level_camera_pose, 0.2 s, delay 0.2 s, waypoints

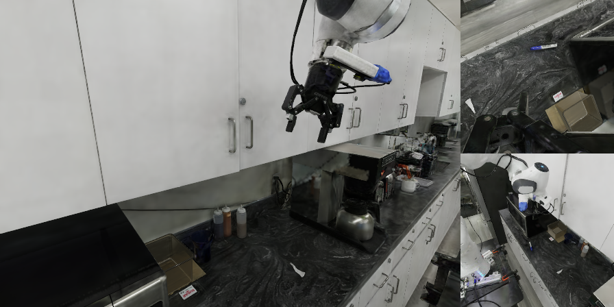R 176 89 523, -30 93 -19, -91 -34 -22, 88. Camera 685, -1 23 97, 100 2 0
R544522381470593481409466478088

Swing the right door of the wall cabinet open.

R527514389438578490423442526088
